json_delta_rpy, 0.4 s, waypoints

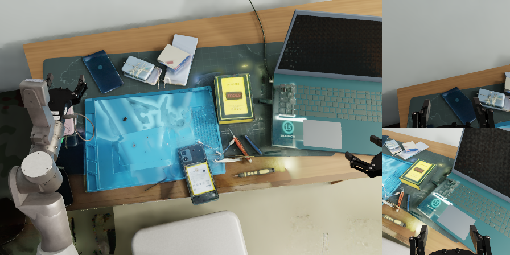R 255 -456 207, 76 28 -59, 33 -94 -1, 70. L 579 207 209, 94 -22 -28, -24 -97 -5, 70. Camera 153 -23 969, 30 -6 -95, -21 -98 0

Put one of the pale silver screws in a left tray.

{"left": {"position": {"x": 2.3, "y": -82.7, "z": -29.2}, "rotation": {"roll": 15.5, "pitch": 7.2, "yaw": -20.4}}}
